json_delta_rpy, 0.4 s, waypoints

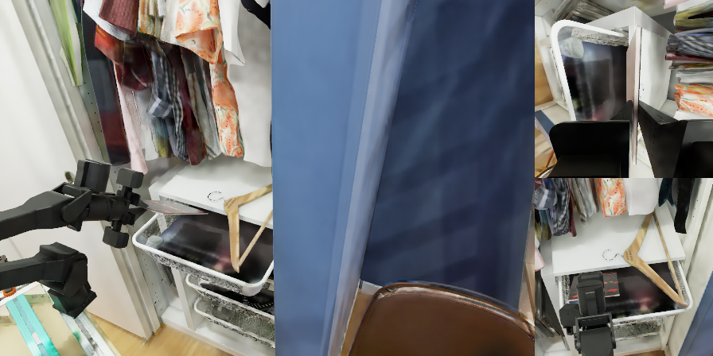R 245 -6 106, 80 -2 -60, 60 -1 80, 3. Camera -246 -594 674, 74 35 -57, 41 -91 -2

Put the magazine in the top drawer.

{"arm": {"position": {"x": 10.7, "y": -9.8, "z": -21.5}, "rotation": {"roll": 0.1, "pitch": 0.0, "yaw": -0.8}, "grip": 0.00}}
